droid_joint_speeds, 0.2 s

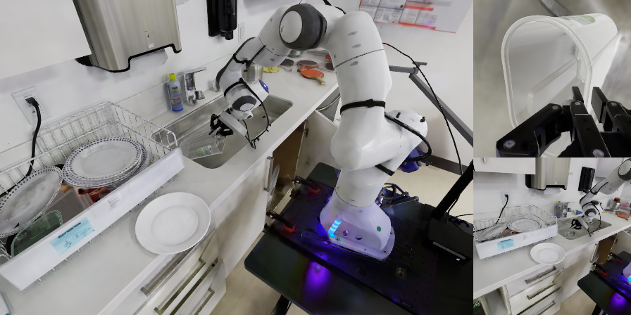R joints -27 39 14 -111 90 161 -42, 663 -132 1, 59 31 -75, 66 34 67, 18. Camera -15 604 686, 45 -62 -64, -81 -59 0

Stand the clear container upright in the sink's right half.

[0.16, -0.15, -0.08, 0.08, -0.58, -0.07, 0.69, 1.00]
